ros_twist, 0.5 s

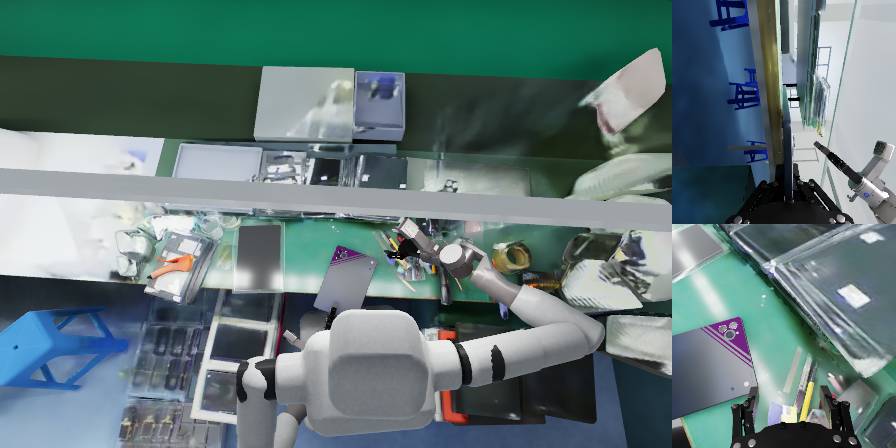R 369 -156 108, 44 53 -73, 74 -67 -5, 69. L 192 61 4, 94 -34 1, -1 0 100, 7. Camera 59 50 1258, 33 -1 -95, -8 -100 -2

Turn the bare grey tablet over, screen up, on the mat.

right_twist: {linear: {x: -0.001, y: -0.011, z: 0.009}, angular: {x: -0.03, y: -0.08, z: 0.14}}
right_gripper: {position: 0.070}
left_twist: {linear: {x: 0.000, y: 0.000, z: 0.000}, angular: {x: 0.00, y: 0.00, z: 0.00}}
left_gripper: {position: 0.000}
